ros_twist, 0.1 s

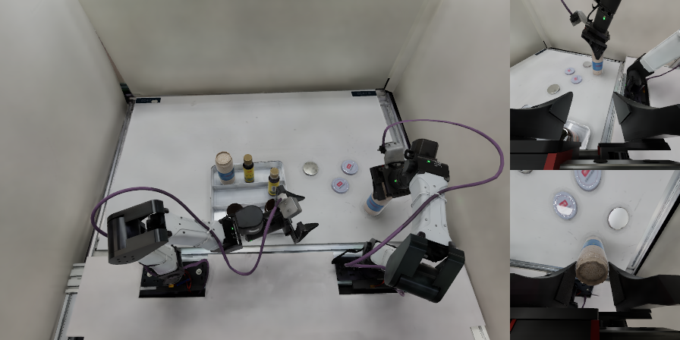R 203 -366 126, 41 8 -91, 20 -98 1, 59. L 126 -107 182, 35 -94 -1, -94 -35 0, 85. Camera -189 35 950, 51 1 -86, -2 -100 -2

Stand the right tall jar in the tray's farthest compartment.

right_twist: {linear: {x: 0.003, y: 0.000, z: 0.077}, angular: {x: -0.06, y: -0.02, z: 0.00}}
right_gripper: {position: 0.017}
left_twist: {linear: {x: 0.000, y: 0.000, z: 0.000}, angular: {x: 0.00, y: 0.00, z: 0.00}}
left_gripper: {position: 0.086}
